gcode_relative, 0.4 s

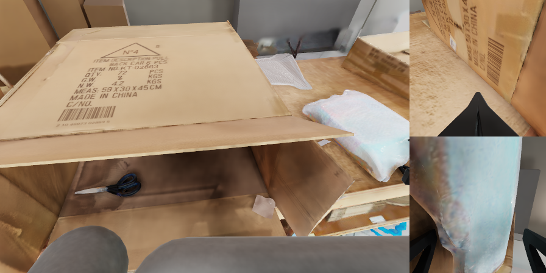R 461 -560 53, 94 19 -30, 30 6 95, 89. L 267 552 110, 83 -49 -26, -50 -86 1, 0. Base. Camera 64 59 541, 70 1 -71, 0 -100 -1

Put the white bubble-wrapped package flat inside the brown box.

T1 G91 G1 X12.1 Y1.8 Z2.2 A-0.1 B-0.2 C-0.1 S89.9
